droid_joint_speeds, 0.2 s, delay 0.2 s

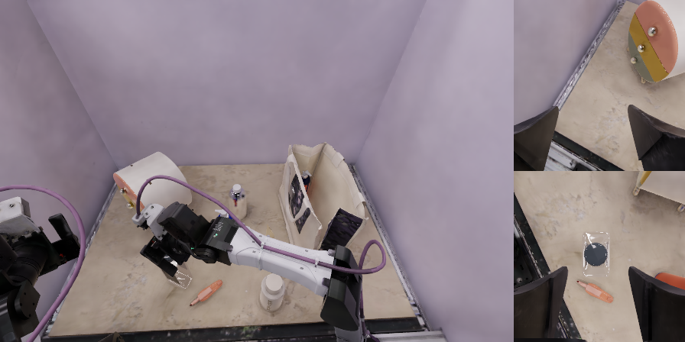R joints 65 110 105 -34 0 -1, 223 173 222, 33 70 -63, 91 -42 1, 75. L joints 30 42 71 -54 2 1, 190 409 329, 80 43 -43, 47 -88 0, 87. Camera -86 -33 839, 70 -5 -71, -5 -100 2

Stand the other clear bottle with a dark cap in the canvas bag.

[0.02, 0.13, -0.35, 0.47, 0.02, 0.01, 0.13, 0.00, 0.00, 0.00, 0.00, 0.00, 0.00, 0.00]
